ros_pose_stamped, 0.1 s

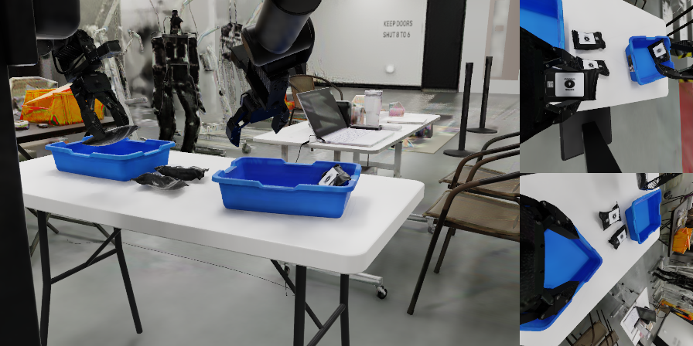R 401 -226 150, 55 44 -71, 77 -59 23, 97. L 277 99 150, 1 -47 -88, -100 3 -3, 66. Camera -666 -821 382, 85 46 -25, 48 -88 0
right_pose: {position: {x: 0.4008, y: -0.2264, z: 0.1504}, orientation: {x: -0.809, y: -0.448, z: -0.376, w: 0.063}}
right_gripper: {position: 0.0968}
left_pose: {position: {x: 0.2772, y: 0.0995, z: 0.1497}, orientation: {x: 0.671, y: -0.700, z: 0.179, w: 0.164}}
left_gripper: {position: 0.0657}

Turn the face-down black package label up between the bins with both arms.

right_pose: {position: {x: 0.4149, y: -0.2521, z: 0.1440}, orientation: {x: -0.832, y: -0.430, z: -0.350, w: -0.005}}
right_gripper: {position: 0.0963}
left_pose: {position: {x: 0.2678, y: 0.0989, z: 0.1350}, orientation: {x: 0.682, y: -0.712, z: 0.125, w: 0.113}}
left_gripper: {position: 0.0449}
